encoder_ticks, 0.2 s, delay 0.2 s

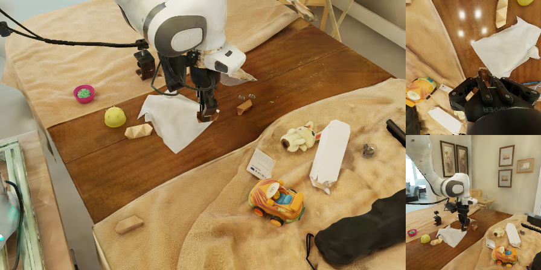R joints -2 15 5 -128 -6 143 20, 542 25 87, -1 -3 -100, 20 98 -3, 21. Camera 223 -638 777, 30 63 -72, 90 -43 0
2020,2223,2108,591,1976,3674,2270,21

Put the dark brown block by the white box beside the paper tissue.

1981,2134,2116,461,2016,3744,2149,0
